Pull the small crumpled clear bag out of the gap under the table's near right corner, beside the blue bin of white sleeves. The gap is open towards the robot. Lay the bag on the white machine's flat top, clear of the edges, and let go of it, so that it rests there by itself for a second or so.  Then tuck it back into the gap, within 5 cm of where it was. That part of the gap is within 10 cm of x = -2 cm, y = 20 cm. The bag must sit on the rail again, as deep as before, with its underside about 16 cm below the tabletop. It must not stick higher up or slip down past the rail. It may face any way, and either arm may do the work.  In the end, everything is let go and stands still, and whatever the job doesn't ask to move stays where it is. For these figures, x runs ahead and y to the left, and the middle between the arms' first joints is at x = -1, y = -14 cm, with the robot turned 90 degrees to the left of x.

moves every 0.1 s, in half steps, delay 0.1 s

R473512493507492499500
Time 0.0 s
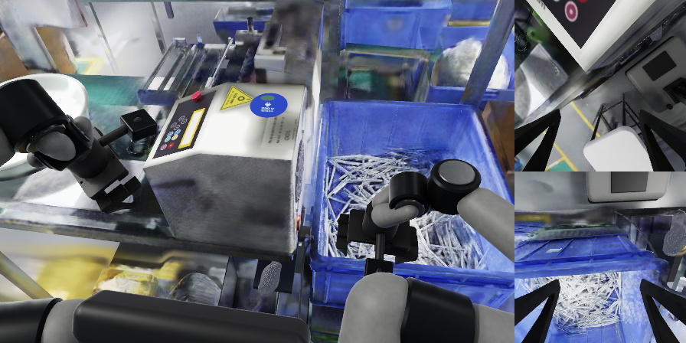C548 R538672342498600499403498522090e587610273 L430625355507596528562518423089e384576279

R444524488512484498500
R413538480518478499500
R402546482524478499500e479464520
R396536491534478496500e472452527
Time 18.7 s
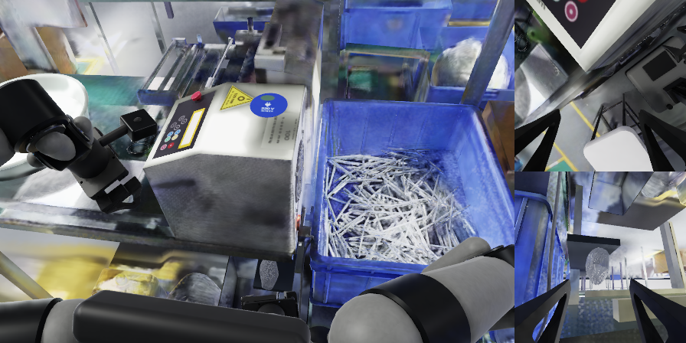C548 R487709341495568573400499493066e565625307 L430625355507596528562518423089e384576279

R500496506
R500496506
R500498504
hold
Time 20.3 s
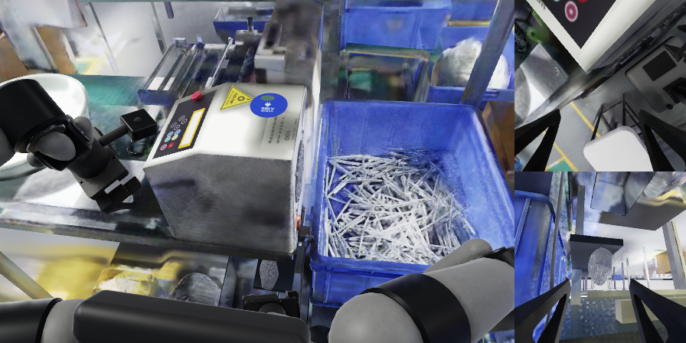C548 R488709341496568573400500494066e565626306 L430625355507596528562518423089e384576279

done
